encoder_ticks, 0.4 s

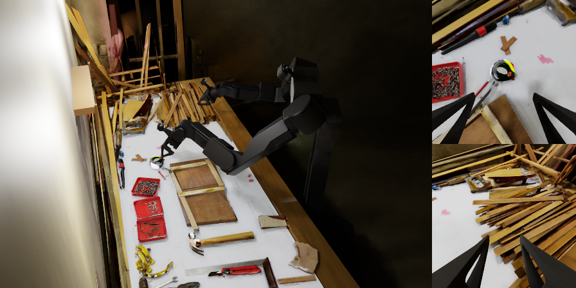R joints -17 41 10 -90 -41 -12 45, 528 -419 146, 81 -7 -58, -8 -100 0, 53. L joints 48 -2 -48 63 31 30 -64, 615 20 109, 54 -10 -83, -17 -99 1, 99. Camera 153 1562 1228, 12 -82 -56, -99 -14 0
1858,2516,2162,1028,1585,1910,2564,53,2599,2024,1504,2760,2406,2391,1315,99

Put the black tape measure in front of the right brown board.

1858,2516,2162,1028,1585,1910,2564,53,2605,2038,1506,2707,2415,2378,1338,99
